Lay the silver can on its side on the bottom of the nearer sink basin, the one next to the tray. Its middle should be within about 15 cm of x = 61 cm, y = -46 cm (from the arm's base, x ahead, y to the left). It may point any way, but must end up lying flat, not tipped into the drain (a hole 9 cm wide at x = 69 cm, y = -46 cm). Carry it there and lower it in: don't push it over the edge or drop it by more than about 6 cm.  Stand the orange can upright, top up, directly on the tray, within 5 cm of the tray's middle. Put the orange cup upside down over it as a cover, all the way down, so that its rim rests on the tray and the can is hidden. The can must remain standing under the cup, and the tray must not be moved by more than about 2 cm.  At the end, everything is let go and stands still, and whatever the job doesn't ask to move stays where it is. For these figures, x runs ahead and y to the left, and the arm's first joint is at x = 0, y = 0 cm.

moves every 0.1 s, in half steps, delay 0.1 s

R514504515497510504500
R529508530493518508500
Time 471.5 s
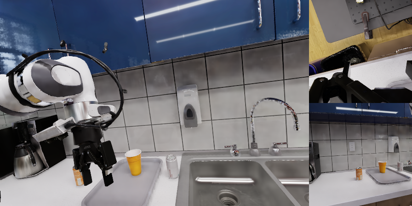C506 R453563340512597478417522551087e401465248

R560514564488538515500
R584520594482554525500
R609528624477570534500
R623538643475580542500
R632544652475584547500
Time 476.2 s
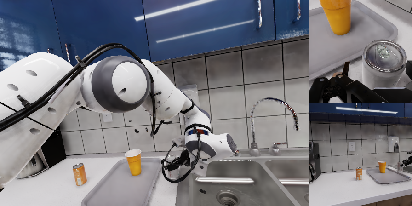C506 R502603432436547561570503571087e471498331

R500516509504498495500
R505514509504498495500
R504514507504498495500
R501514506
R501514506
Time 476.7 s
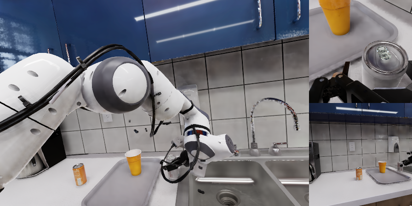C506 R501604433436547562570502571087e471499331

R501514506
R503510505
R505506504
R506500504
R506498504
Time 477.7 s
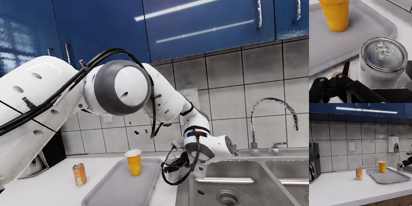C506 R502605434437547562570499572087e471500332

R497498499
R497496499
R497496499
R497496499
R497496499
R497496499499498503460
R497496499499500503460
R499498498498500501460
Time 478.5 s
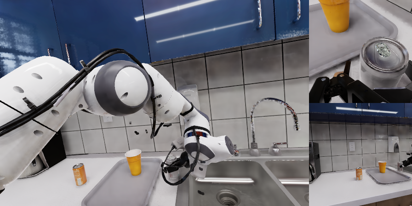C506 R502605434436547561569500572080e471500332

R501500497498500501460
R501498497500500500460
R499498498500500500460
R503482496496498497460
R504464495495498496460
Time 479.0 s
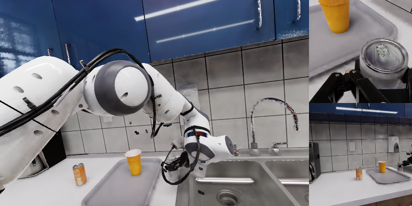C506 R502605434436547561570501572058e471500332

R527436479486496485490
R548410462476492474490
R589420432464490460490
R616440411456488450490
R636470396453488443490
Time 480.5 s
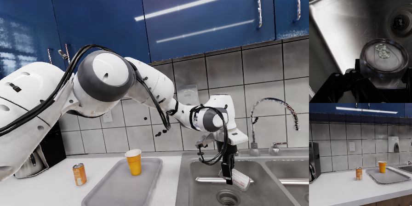C506 R563610392505600495556501583058e463500339

R554620470469486448490
R540610477475486456490
R532600484479488464490
R525588487485488472490
R521580489489490479490
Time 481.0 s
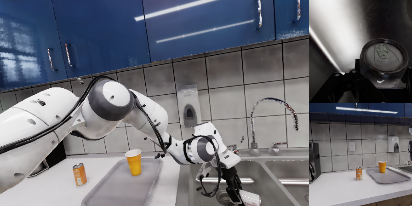C506 R570632388533592479552501585058e459515350

R520568494493490486490
R520560499495492491490
R519548502498492492490
R518540504499494494490
R515530503500494496490
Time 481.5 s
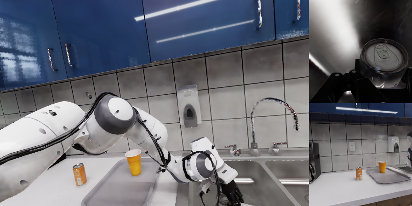C506 R571645386539589476551501586058e458526353

R515522503501494497490
R514512502501494497490
R514506502502494499490
R513504500502494499490
R513502500502494499490
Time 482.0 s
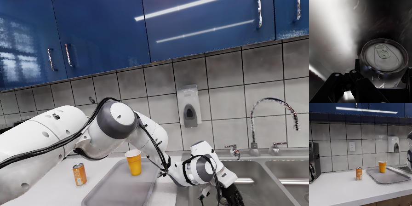C506 R571648387540588475551501586058e458529353

R513504500500494500490
R511504499500494500490
R505506502
R499506503
R497504504
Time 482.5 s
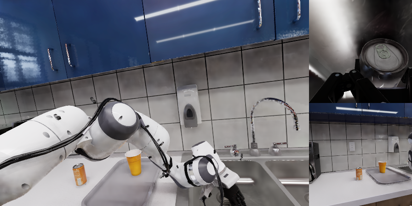C506 R573648386541588476550500587058e459529353

R497500504
hold
hold
hold
hold
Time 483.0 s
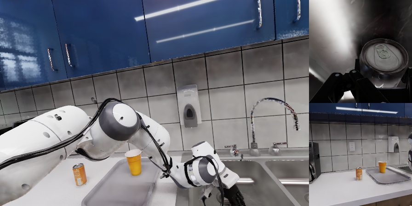C506 R573648387541588477548500588058e460529352

hold
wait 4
R497498499500500500530
R497498499500500500530
R496484500500500500530
R494470501500500500521
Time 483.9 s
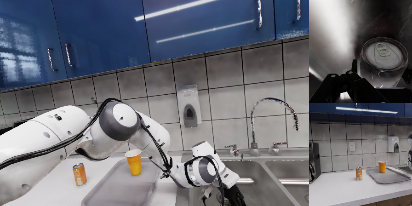C506 R573648387541588477548500588071e460529352

R485432501501500502512
R478400500
R458362497501502511500
R439336495503502519500
R409328502508502529500
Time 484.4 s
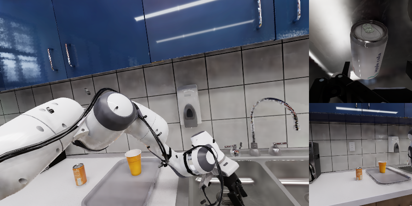C506 R575634390542589480547497588088e458520351

R387328509513500538500
R356354527518496549500
R333378543525494557500
R317412563529492566500
R312436572532492571500
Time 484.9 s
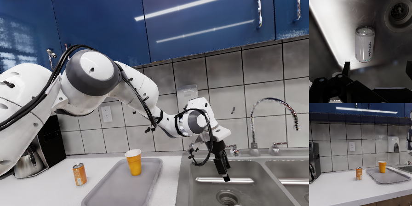C506 R559604398522597490545499589088e454495343

R313460578533490573500
R318476583530490572500
R322484587529490573500
R326484594529490573500
R330484599527490574500
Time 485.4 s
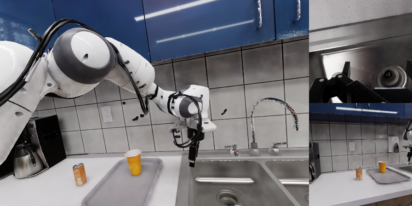C506 R526594413478597509538500592088e455486335

R336484600526490572500
R341490602524490573500
R343496606522490574500
R349510600521490575500
R358522596519490576500
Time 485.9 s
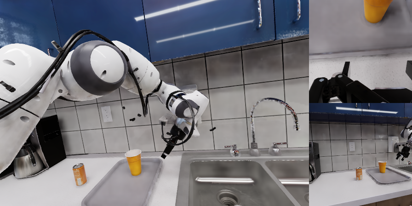C506 R494587431438576520530499595088e460492335

R383540578516492570500
R405552565513492565500
R435558545509496552500
R457556534505498540500
R478542523502500526500
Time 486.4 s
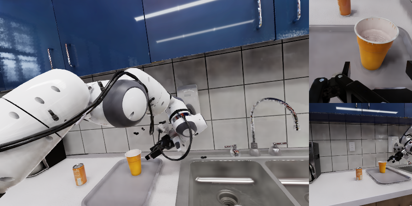C506 R473592442414546522524499597088e467508340

R488526515500500518500
R492514511497500511500
R491510509496502509500
R490512507495502507500
R488516506495502507500
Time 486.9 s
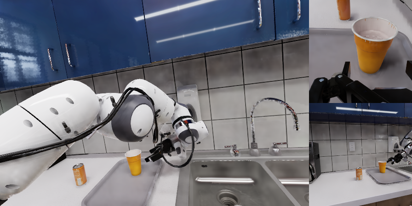C506 R473594444411540522523497597088e470516342

R489518505495502507500
R491516505494502505500
R496510505
R497504504
hold
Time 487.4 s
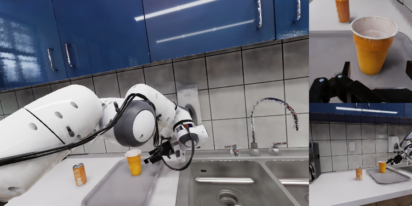C506 R471596444409536522524500597088e470519342

R502496499
R503496496
R502498495
R500500496
hold
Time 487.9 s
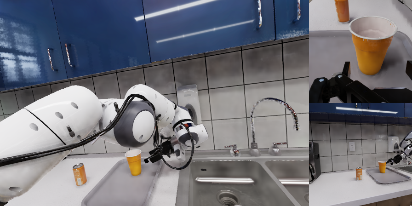C506 R471596445410537522524501597088e470519343

hold
R496498497
R498498496
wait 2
R487506500
R474516502
R448532509
R430548516
R420554523
R418552524
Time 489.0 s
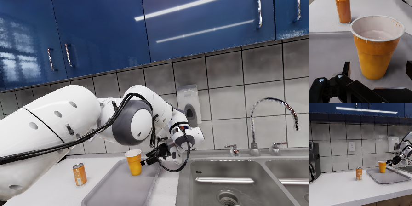C506 R464600445409536520523502597088e468518344

R428542521504502495500
R442530519504504495500
R460520514504504495500
R474512511504504495500
R486506507504504498500
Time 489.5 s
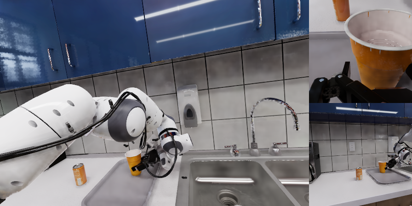C506 R452607448409537520522503597088e464517347

R495504507
R497504508505504497500
R499504507505502497500
R499504507505502497500
R499504507
